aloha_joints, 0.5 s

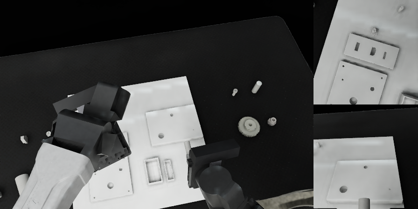R joints 31 70 25 16 23 18, 315 -127 87, 90 7 -44, 3 -99 -10, 12. L joints -31 108 101 -69 -14 -44, 334 68 156, 33 9 -94, 26 -96 0, 47. Camera 145 -1 763, 44 -10 -89, -22 -98 0
[-0.536, 1.879, 1.763, -1.204, -0.252, -0.768, 0.63, 0.534, 1.224, 0.442, 0.286, 0.409, 0.320, 0.16]

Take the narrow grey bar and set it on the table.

[-0.536, 1.879, 1.763, -1.204, -0.252, -0.768, 0.64, 0.950, 1.631, 0.500, 0.815, 0.716, 0.236, 0.00]
